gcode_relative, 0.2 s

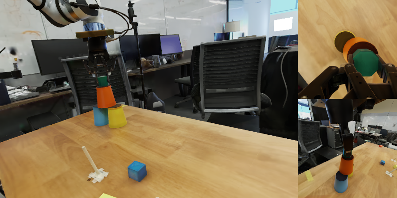R 615 235 193, -13 -22 -97, -87 50 0, 38. Camera 299 -441 291, 60 75 -27, 75 -65 -12

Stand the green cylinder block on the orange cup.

G91 G1 X0.4 Y0.0 Z0.2 A0.0 B0.0 C0.0 S0.5
